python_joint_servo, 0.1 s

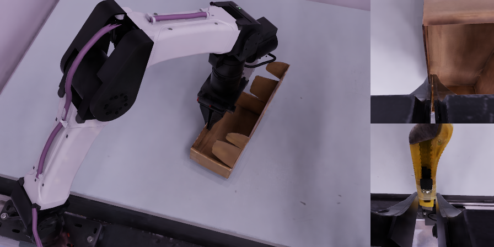R joints 14 89 100 -83 4 13, 277 -236 254, 31 0 -95, 1 -100 0, 25. L joints -39 130 104 -68 -1 -24, 297 53 45, -3 4 -100, -26 -97 -3, 2. Camera -112 3 723, 49 13 -86, 25 -97 0
right.servo_j([0.246, 1.561, 1.743, -1.451, 0.073, 0.230])
right.gripper.move(0.025)
left.servo_j([-0.684, 2.263, 1.823, -1.190, -0.015, -0.415])
left.gripper.move(0.002)

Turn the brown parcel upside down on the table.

right.gripper.move(0.000)
left.servo_j([-0.696, 2.292, 1.803, -1.101, -0.002, -0.417])
left.gripper.move(0.000)
